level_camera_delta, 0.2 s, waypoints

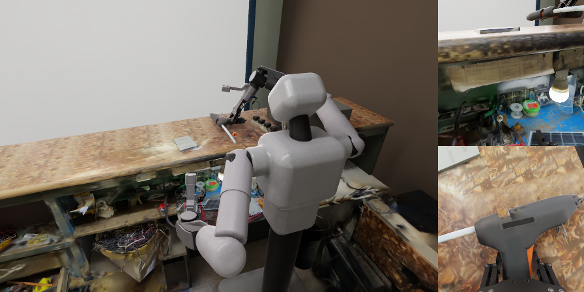R 62 580 1267, -50 86 -6, -6 3 100, 47. L -116 779 916, -5 26 96, 100 1 5, 70. Camera 961, 0 50 86, 100 0 0

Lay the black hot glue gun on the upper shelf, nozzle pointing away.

R498528502501500497456
